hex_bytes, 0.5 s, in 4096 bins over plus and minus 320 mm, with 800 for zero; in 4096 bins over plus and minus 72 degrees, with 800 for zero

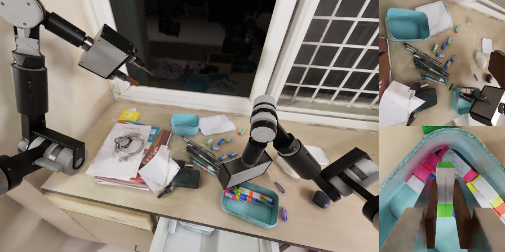R 157 580 305, -3 100 7, 93 0 37, 10. L -152 289 533, 66 70 26, 75 -63 -22, 74. Base. Camera 629, 0 69 72, 100 0 0

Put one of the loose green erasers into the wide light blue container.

7F980083B8077F67F5A71800800800800800800000800800800
